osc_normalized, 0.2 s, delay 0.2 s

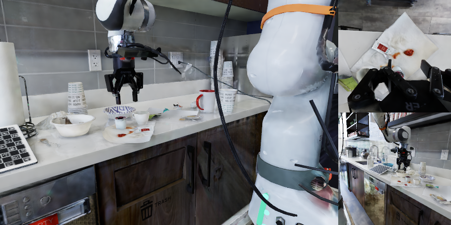R 524 68 124, -6 -1 -100, -4 100 -1, 66. Camera -182 486 270, 74 -64 -23, -66 -75 0

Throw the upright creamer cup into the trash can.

[0.065, -0.009, -0.030, 0.007, -0.017, 0.003, -0.50]
